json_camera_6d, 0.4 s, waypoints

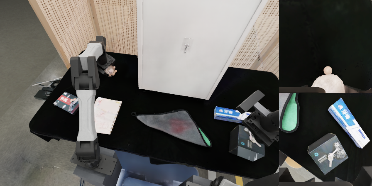R 450 162 549, 10 38 92, 80 -59 15, 41. L -199 -149 999, -11 25 96, 57 -77 27, 72. Camera 725, -1 -62 -78
{"right": {"position": [0.450, 0.162, 0.549], "rotation": [-0.597, -0.719, 0.357, 0.796, -0.585, 0.153], "gripper": 0.041}, "left": {"position": [-0.199, -0.149, 0.999], "rotation": [-0.811, -0.582, 0.057, 0.574, -0.774, 0.267], "gripper": 0.072}}

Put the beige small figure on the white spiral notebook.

{"right": {"position": [0.450, 0.163, 0.549], "rotation": [-0.597, -0.719, 0.357, 0.796, -0.585, 0.154], "gripper": 0.043}, "left": {"position": [-0.198, -0.154, 1.001], "rotation": [-0.810, -0.583, 0.058, 0.578, -0.779, 0.242], "gripper": 0.073}}
